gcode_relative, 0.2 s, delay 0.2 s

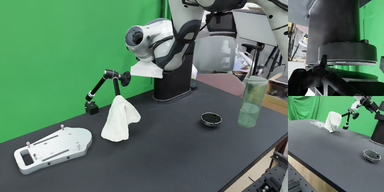R 752 -159 235, 49 -68 -54, 81 59 0, 83. Camera -80 487 596, 73 -51 -46, -57 -82 0

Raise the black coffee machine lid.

G91 G1 X-0.1 Y-0.3 Z-0.2 A0.0 B0.0 C0.0 S83.8
